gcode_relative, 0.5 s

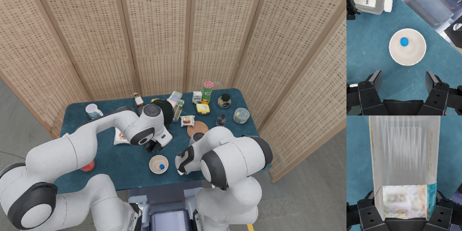R 295 -151 47, -3 3 -100, -81 -59 1, 61. L 299 57 278, 0 0 -100, -73 68 0, 58. Camera -159 -26 1237, 57 0 -82, 1 -100 1

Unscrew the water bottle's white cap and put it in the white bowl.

T1 G91 G1 X10.3 Y-4.9 Z44.3 A10.1 B2.1 C-4.9 S21.0
